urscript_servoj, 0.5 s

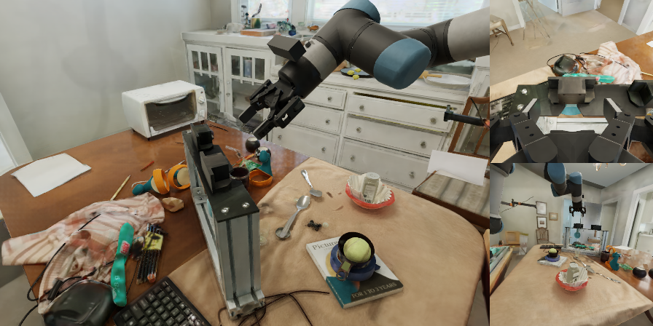R joints -189 -74 95 -128 -42 -68, 671 213 375, 31 70 -64, 92 -40 0, 76. Camera 302 568 594, 63 -58 -52, -68 -73 -3
servoj([-3.3033, -1.2846, 1.6615, -2.2422, -0.7303, -1.1864])
rq_move(26)

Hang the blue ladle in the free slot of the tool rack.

halt
